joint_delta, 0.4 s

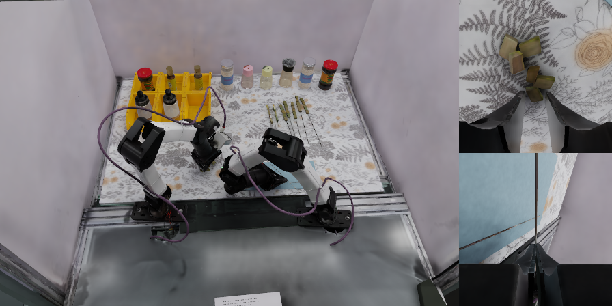R joints 75 125 71 -88 44 61, 138 -154 46, 53 -73 -43, 27 -34 90, 1. L joints -36 84 44 -36 4 13, 200 157 20, 17 -20 -97, -75 -66 0, 24. Camera -593 17 1155, 61 3 -79, 4 -100 0

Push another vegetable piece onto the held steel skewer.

R500500500500500500499 L500500493504500500495
